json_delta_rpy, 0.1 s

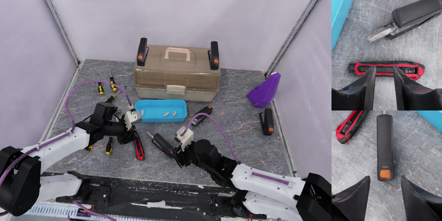R 185 -51 93, 55 70 -46, 79 -62 0, 47. L 242 127 89, 32 -74 -60, -90 -43 6, 24. Camera -127 -19 854, 55 3 -83, 7 -100 1

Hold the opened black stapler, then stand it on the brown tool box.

{"right": {"position": {"x": 2.3, "y": 2.1, "z": -1.1}, "rotation": {"roll": 0.2, "pitch": -0.2, "yaw": 0.0}}, "left": {"position": {"x": 11.9, "y": -8.9, "z": -0.7}, "rotation": {"roll": 1.7, "pitch": 1.0, "yaw": 0.8}}}
